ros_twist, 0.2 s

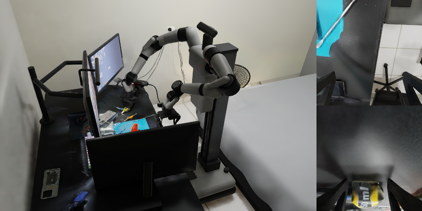R 442 -233 10, 21 20 -96, -66 75 1, 52. L 310 187 135, 1 1 -100, -100 -3 -1, 89. Camera 765 1258 1070, -29 -77 -56, -94 35 0

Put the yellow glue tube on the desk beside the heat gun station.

right_twist: {linear: {x: 0.005, y: -0.003, z: 0.005}, angular: {x: -0.04, y: -0.04, z: -0.02}}
right_gripper: {position: 0.011}
left_twist: {linear: {x: 0.000, y: 0.000, z: 0.000}, angular: {x: 0.00, y: 0.00, z: 0.00}}
left_gripper: {position: 0.089}
